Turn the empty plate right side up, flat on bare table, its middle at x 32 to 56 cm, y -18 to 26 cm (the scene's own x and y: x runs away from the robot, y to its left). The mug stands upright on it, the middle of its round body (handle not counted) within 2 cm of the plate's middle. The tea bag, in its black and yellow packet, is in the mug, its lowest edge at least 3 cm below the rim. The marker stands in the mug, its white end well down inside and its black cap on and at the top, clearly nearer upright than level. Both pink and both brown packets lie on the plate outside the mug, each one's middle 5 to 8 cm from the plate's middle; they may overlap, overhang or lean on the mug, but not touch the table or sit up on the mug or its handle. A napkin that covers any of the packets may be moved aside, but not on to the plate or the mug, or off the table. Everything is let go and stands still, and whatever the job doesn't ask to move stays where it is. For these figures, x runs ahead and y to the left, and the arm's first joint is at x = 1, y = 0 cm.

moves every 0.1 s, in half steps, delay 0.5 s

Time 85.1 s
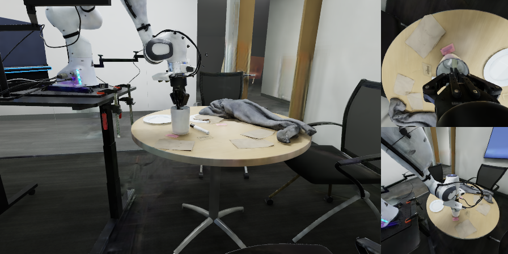C517 R489563497504600493443508582010e413411505

R496496500
R496496500
R496496500
R496496500
R496496500
R496496500
R496496500
R496496500
R496496500
R496498500
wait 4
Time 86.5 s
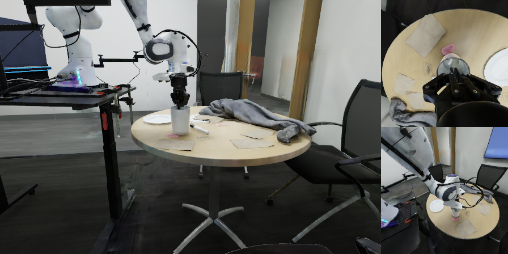C517 R490563496504600492443509582010e413411505

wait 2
R503492501
R503482501
R503462501
R499442503
R507422503501500502507
R512410504502500503507
R535416506503500505522
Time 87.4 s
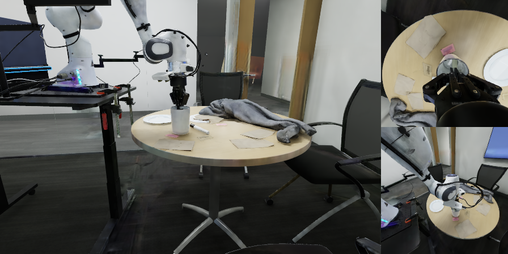C517 R489562496504600492443509582010e412410505

R555428508504500507516
R545456507504498507514
R562488501506500506523
R573516492509500506519
R570528491509500506516
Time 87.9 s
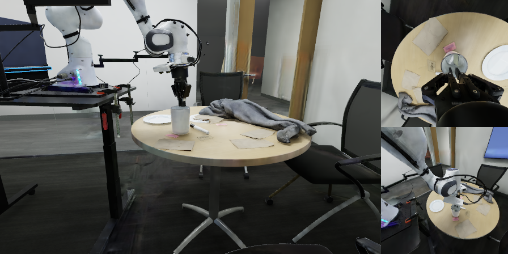C517 R493550496506600492445510583020e409405506

R573552484510500505517
R574572479510500505510
R568578476510502505509
R558590465510502505500
R550598459510500505500
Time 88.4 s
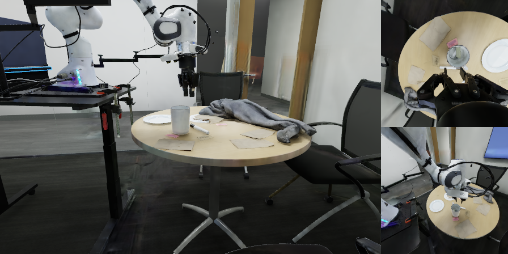C517 R502543495504600492446509584053e410405507

R544604453509500506500
R537588465508500505500e541596490
R535588466508500505500
R533586470507498503500
R532582472505498504500
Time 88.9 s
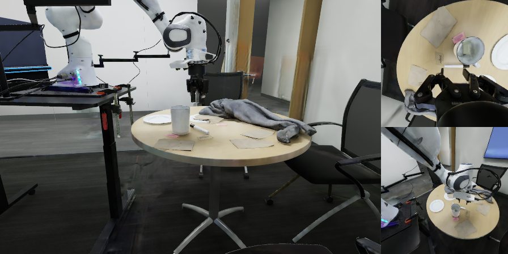C517 R510553490502600495448505585063e415416503

R527576476505498504500
R523570481505498504500
R519562485505498504500
R517554489505498504500
R515548490
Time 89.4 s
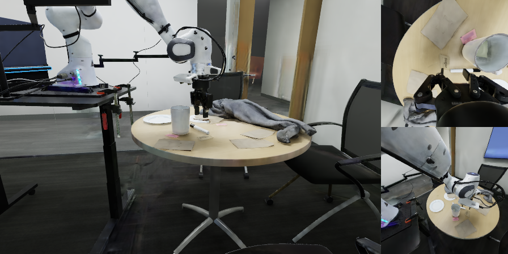C517 R513566483501600497449503586063e420429501

R515544493
R511540495
R510540496
R508542497
R506538498
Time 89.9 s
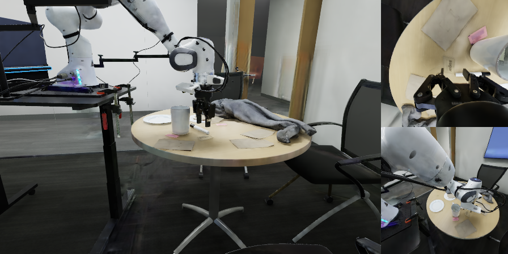C517 R515573479501600498449502586063e422437500

R506534501
R504528502
R505524504
R506520501
R506512498
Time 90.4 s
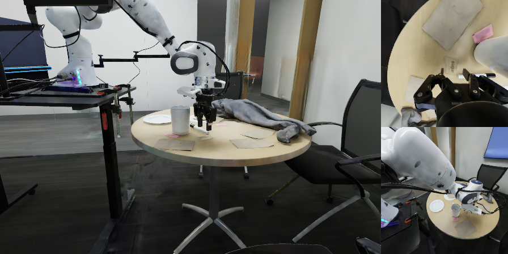C517 R516576478501600498449502586063e423442500

R505506497
R502500496
R501496497
R497496499
R497496502
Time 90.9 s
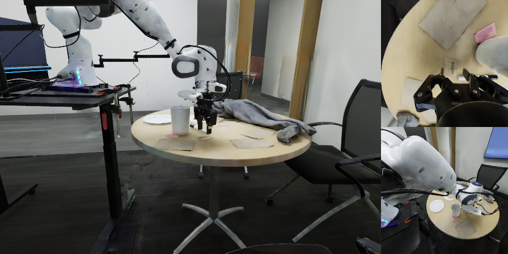C517 R516580479499600499448500586063e424445501

R497498502
R497498502
R497498502
R497498502
R497498502
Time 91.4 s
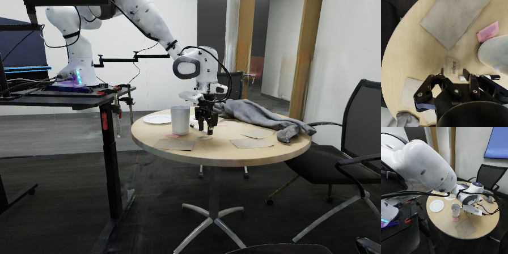C517 R517581478499600499448500585063e424446501

R497498502
R497498502
R497498502
R497498502
R497496502
R498496501
R497496499
R499496498
R499496498
R499496498
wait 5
R503506501
R504512500
R506516498501502497500
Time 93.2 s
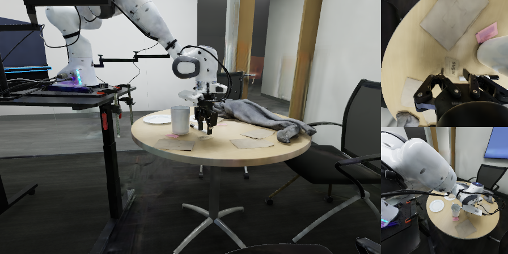C517 R517580478499600499448500585063e424446501

R508522497
R510528496
R511530495
R511534495
R515534493
R516536492
R518536491497502495500
R520534490497500495500
R520534490497500495500
R520534490497500495500
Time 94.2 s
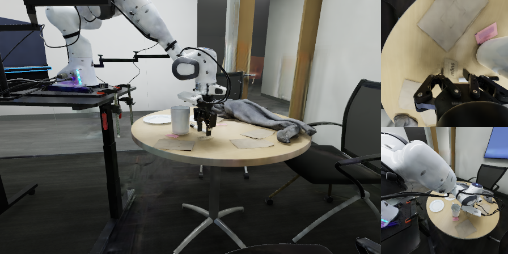C517 R516582479498600500448499585063e424447501

R520532490497500495500
R520534490497500495500
R521534492495500496500
R521534492495498496500
R521534492495498496500
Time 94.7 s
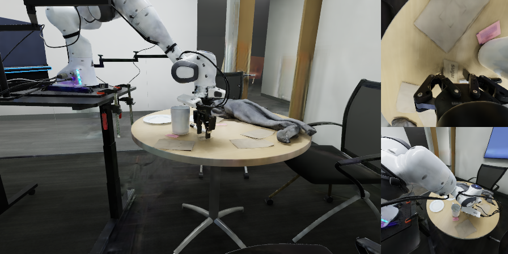C517 R515585479498600501449498586063e424449501

R518538491
R500500500500500500500
R500500500
hold
hold
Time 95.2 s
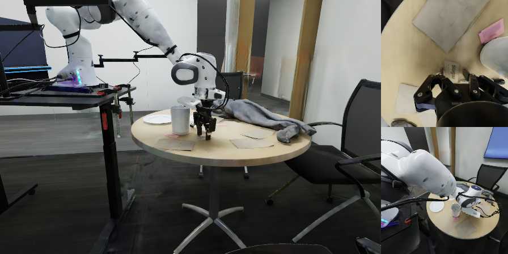C517 R516586479499600501449499586063e424450501

R500500500500500500460
R500500500500500500460
R498502501500500500460
R498506504501500502460
R496506505501500502460
R496506505501500502460
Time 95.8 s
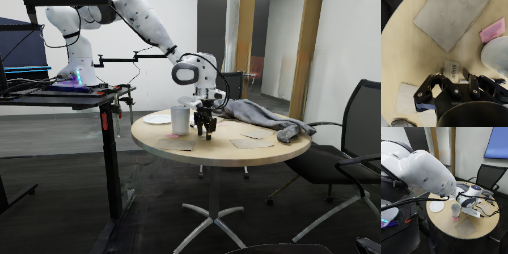C517 R516586479499600500449499586062e425451501

R496506505501500502460
R496506505
R496506505
R496506505
R496506505
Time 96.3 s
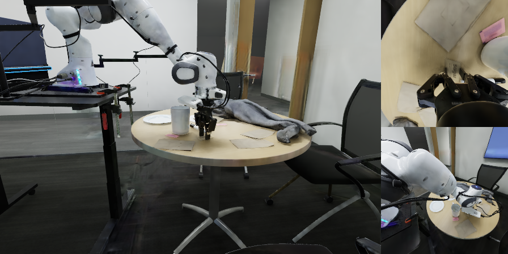C517 R516586478499600500449500586044e425450501

R496506505
R496506505
R496506505
R496506505
R496506505
R496506505
R496506505
R496506505
R495500503
R496494505
R497476502
R497458502
R500428500
R502400496
R503376493
R500362493
R495358496
R491358496497502499490
R481370507
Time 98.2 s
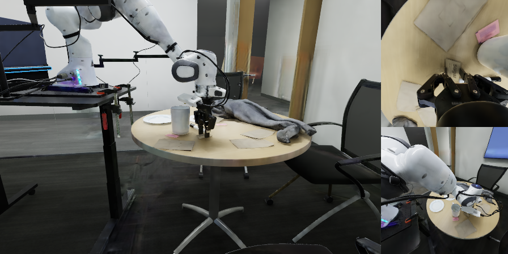C517 R516582479499600501449498586044e424447501

R470382517497506499490
R453406534497508499490
R441424549497508499490
R447444543497508499490
R446458549498508497490e469418529
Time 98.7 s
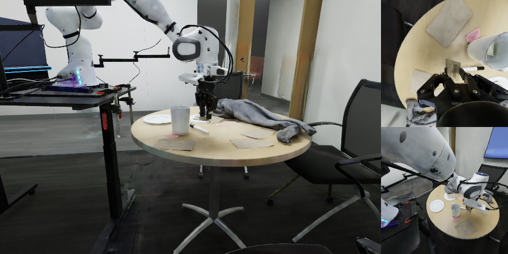C517 R517561479499600501449498586044e420431500

R445466551497508495490
R439472557497510495490
R454474539494508494490
R454472539494508494490
R452472540494508494490
